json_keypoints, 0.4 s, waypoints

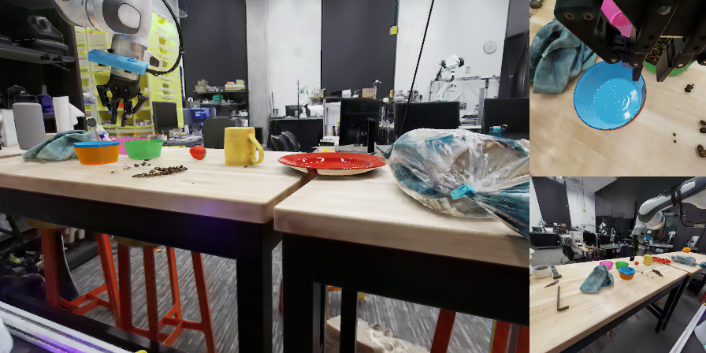R 494 168 118, -8 24 -97, 42 -87 -26, 25. Camera -183 -552 144, 91 37 -21, 38 -93 -1
{"arm": {"points": [503.6, 138.3, 233.8, 484.1, 187.0, 123.6, 503.0, 148.0, 112.1]}}

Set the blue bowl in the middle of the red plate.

{"arm": {"points": [502.2, 147.7, 182.2, 483.2, 196.0, 71.6, 502.5, 157.2, 60.5]}}
